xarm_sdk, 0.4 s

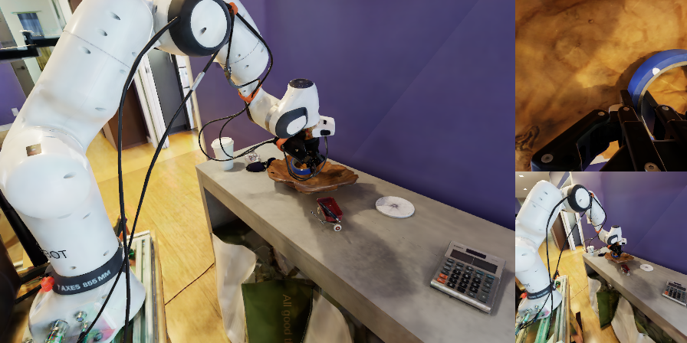R 652 314 41, 23 25 -94, -25 95 19, 11. Camera 192 -509 522, 26 85 -46, 94 -34 -9
arm.set_servo_cartesian([652.2, 313.6, 40.8, 168.7, 16.2, -168.3])
arm.set_gripper_position(116)

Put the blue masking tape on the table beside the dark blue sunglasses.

arm.set_servo_cartesian([636.9, 307.8, 81.3, 169.5, 14.8, -168.2])
arm.set_gripper_position(3)
